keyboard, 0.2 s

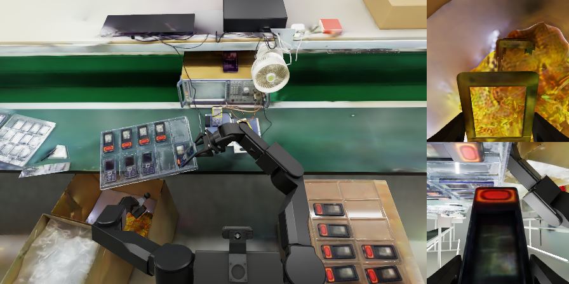R -102 960 612, -85 48 -21, 24 0 -97, 53. L -471 1447 515, -6 99 15, 71 14 -69, 53. Camera 1860, -2 83 56, 100 3 0

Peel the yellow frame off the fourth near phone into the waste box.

R> x11 L> d1 f24 i1 x3
